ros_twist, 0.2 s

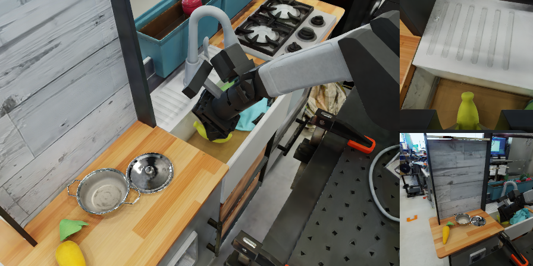R 579 -119 -42, 56 15 -81, 25 -97 -1, 21. Camera 299 310 603, 37 -50 -78, -80 -60 0

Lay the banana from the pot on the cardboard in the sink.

twist: {linear: {x: 0.010, y: 0.000, z: -0.027}, angular: {x: -0.01, y: -0.02, z: 0.00}}
gripper: {position: 0.011}
